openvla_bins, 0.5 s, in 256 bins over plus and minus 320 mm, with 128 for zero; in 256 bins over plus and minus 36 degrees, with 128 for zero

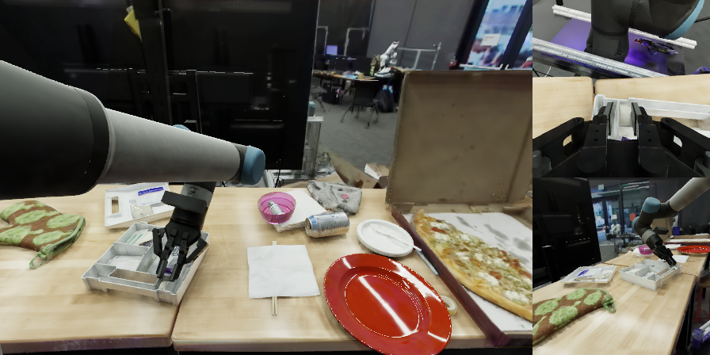R -216 206 571, -24 90 -36, -97 -24 4, 21. Camera 518, 3 -88 -47

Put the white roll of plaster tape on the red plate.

127 129 128 128 128 128 64
